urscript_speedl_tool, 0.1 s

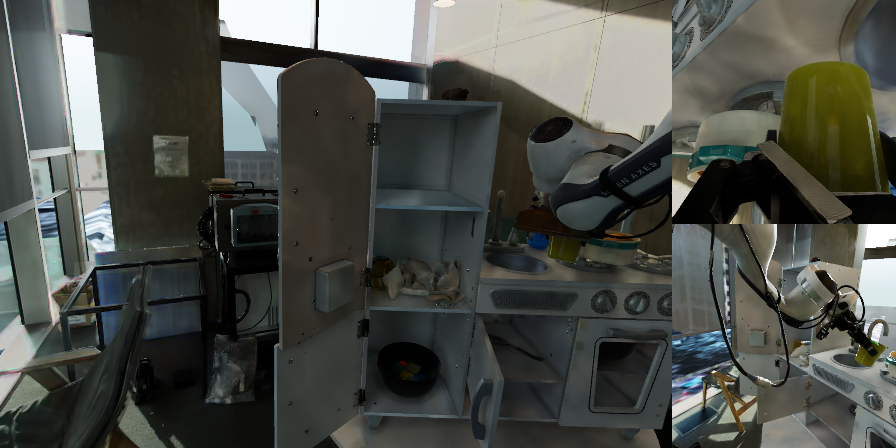R 556 215 829, 51 71 48, -69 1 72, 72. Camera 293, 1 23 97, 100 -3 0

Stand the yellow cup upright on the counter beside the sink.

speedl(in_tool([0.023, -0.036, 0.017, 0.09, -0.65, 0.08]), a=5)
rq_move(162)
